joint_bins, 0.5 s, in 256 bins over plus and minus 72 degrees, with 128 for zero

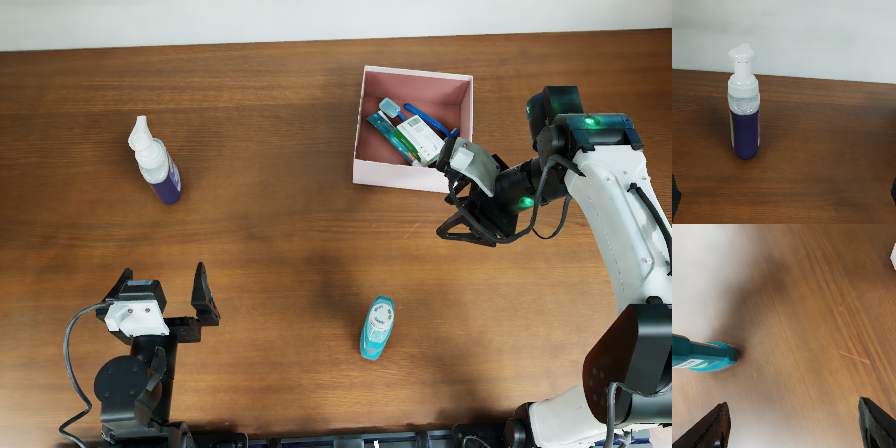R joints -1 97 80 -74 -38 -65, 308 -152 181, 1 62 -78, 90 -35 -26, 61. L joints 1 1 1 -8 2 -4, 242 246 174, 99 -1 -14, 0 -100 9, 98. Camera 20 25 910, 36 -2 -93, -4 -100 0

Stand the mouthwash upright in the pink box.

114 85 79 123 102 94 162 128 128 128 128 128 128 254
